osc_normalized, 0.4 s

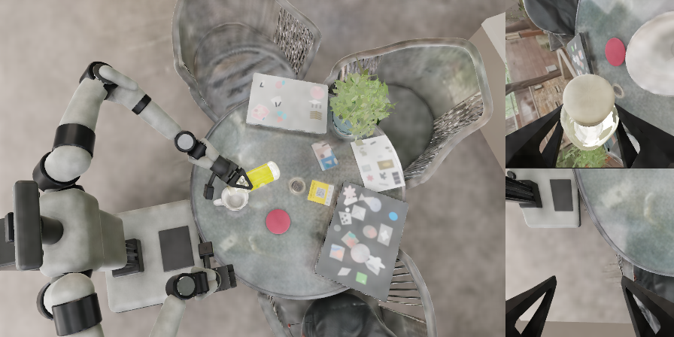R 303 -176 167, -2 0 -100, 100 2 -2, 89. L 457 98 191, 66 -57 -49, -24 46 -85, 61. Camera 426 -166 1404, 5 25 -97, 98 -19 0

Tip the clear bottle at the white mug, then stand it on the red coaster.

[0.000, 0.000, 0.000, 0.000, 0.000, 0.000, -0.98, 0.011, -0.006, 0.001, -0.014, 0.026, 0.015, 0.00]
